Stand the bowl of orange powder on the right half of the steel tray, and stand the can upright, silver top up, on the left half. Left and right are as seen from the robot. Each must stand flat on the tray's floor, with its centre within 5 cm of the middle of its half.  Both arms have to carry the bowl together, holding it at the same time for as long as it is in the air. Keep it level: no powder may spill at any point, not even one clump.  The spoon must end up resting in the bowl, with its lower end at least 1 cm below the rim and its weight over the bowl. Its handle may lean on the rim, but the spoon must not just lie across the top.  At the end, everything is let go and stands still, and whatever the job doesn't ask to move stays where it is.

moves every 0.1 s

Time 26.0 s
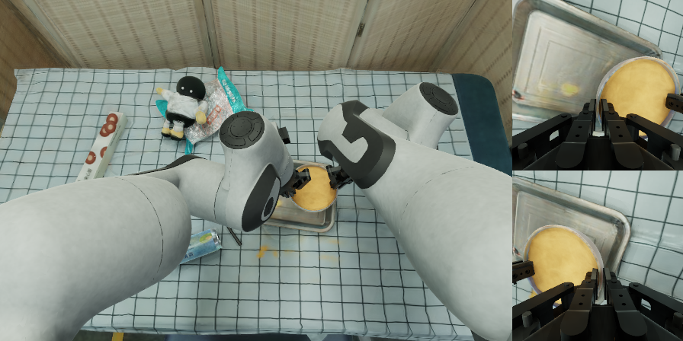C568 R542694320472596492594529516007e542561233 L515693315527596503595473518006e447563238

R500516503 L499517503
R500514505 L499515505
R500512505503500499493 L499513506
R500511506503501499493 L499512506
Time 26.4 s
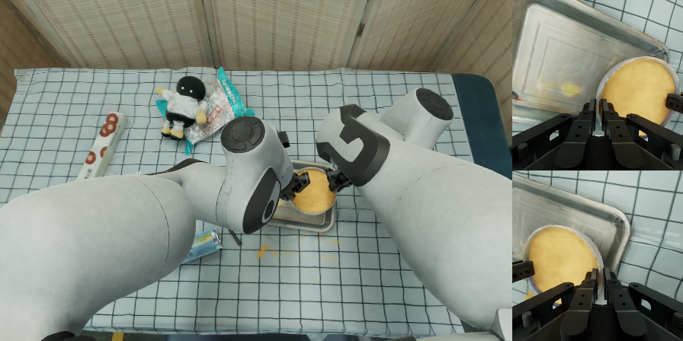C568 R542697320472596492594529517007e541562235 L516696315527596503595473518006e448564240

R500510505 L499511506
R500509505 L499510505
R500508505 L499509505
R500508505 L499509505
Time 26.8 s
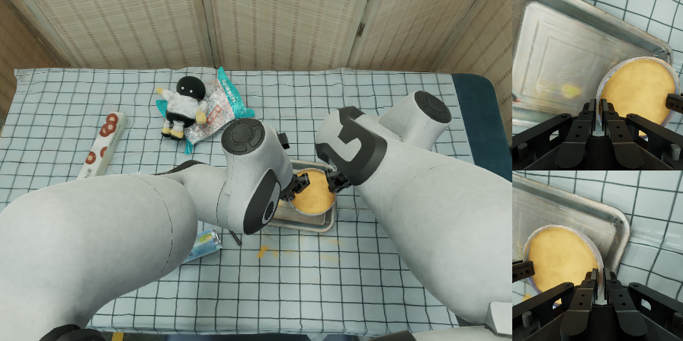C568 R542699320472596492594529517007e541563236 L516698315527596503595473518006e448565241

R500507505 L499508506
R500506505 L499507506
R500505505 L499506506
R500505505 L499505506
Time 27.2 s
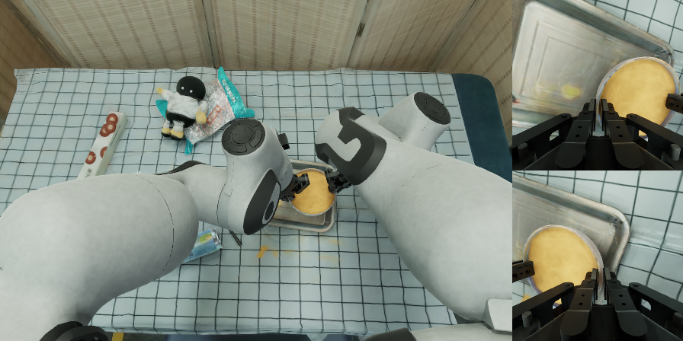C568 R542700320472596493594529517007e541563236 L516698315527596503595473518006e448565241

R500505505 L499505505
R500505503 L499505504
R500505503 L499505503
R500505502 L499505503
R500505502 L499505503
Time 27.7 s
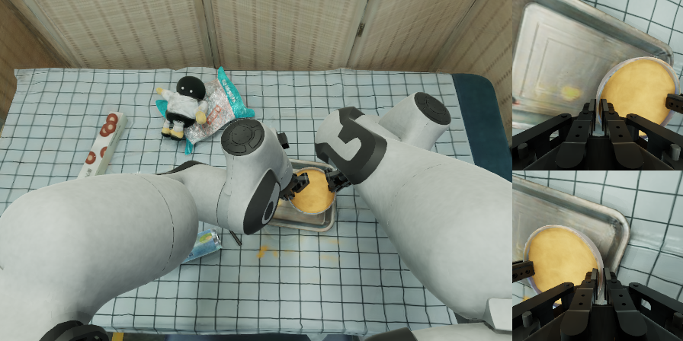C568 R542700321472596494594529517007e541563236 L515698316527596504594473518006e448565241

R500503502501501498529 L500504503502501500530
R500501502501501498529 L500502502502501500530
R500501501500501499528 L500502502501501500527
R497502496498500500520 L503499502501500499518
